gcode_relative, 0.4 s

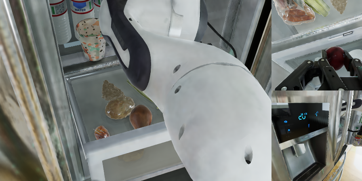R 815 -107 267, 54 2 -84, 21 97 16, 34. Camera 136 107 801, 66 -19 -72, -27 -96 0

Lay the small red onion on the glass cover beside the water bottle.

G91 G1 X27.5 Y-5.8 Z-26.9 A-0.1 B0.3 C-1.3 S0.2
